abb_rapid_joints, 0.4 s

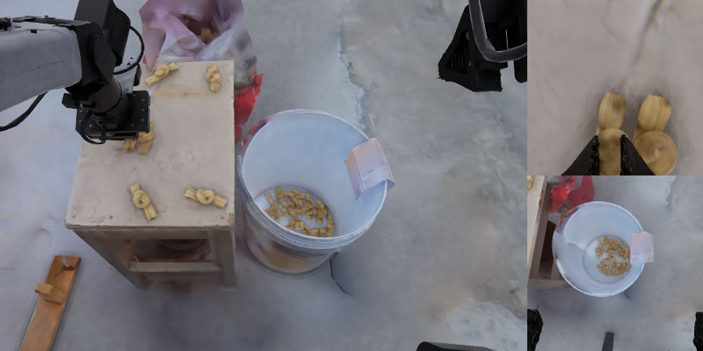R joints -12 77 99 -84 -7 -12, 277 -266 311, 49 3 -87, 3 -100 -1, 94. L joints -12 121 86 -42 -2 -9, 436 142 16, 22 -2 -97, -6 -100 1, 14. Camera 54 0 553, 46 -12 -88, -13 -99 7
T_ROB_R: MoveAbsJ [-12.5,76.7,99.5,-84.2,-7.1,-12.3], vmax, fine, tool0;
T_ROB_R: g_MoveTo 94.0;
T_ROB_L: MoveAbsJ [-12.0,120.6,86.1,-42.4,-1.7,-9.0], vmax, fine, tool0;
T_ROB_L: g_MoveTo 13.9;

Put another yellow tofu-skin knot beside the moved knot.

T_ROB_L: MoveAbsJ [-12.1,120.6,86.1,-41.7,-2.3,-9.3], vmax, fine, tool0;
T_ROB_L: g_MoveTo 12.7;
